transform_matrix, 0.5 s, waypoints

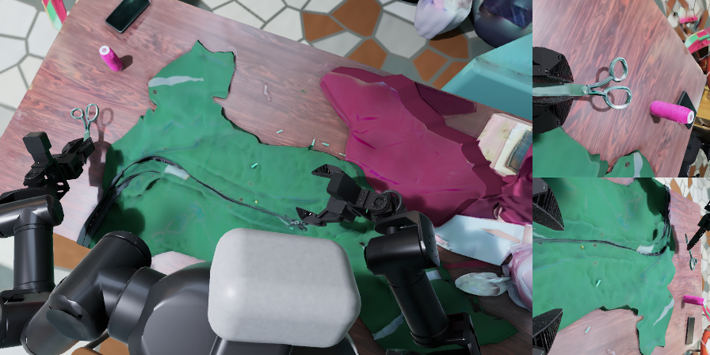R 311 -8 202, 4 71 -71, 100 -5 0, 92. L 240 641 59, 70 20 -68, 37 -92 11, 16. Camera 137 23 1185, 17 7 -98, 37 -93 0
right matrix: 0.040 0.999 0.037 0.311 0.706 -0.055 0.706 -0.008 0.707 -0.002 -0.707 0.202; gripper: 0.092
left matrix: 0.609 0.370 0.702 0.240 0.330 -0.923 0.200 0.641 0.721 0.109 -0.684 0.059; gripper: 0.016

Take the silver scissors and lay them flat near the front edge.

right matrix: 0.036 0.998 0.041 0.311 0.709 -0.055 0.703 -0.008 0.704 0.004 -0.710 0.202
left matrix: 0.528 0.669 0.523 0.113 0.471 -0.744 0.475 0.752 0.707 -0.005 -0.708 0.079; gripper: 0.000
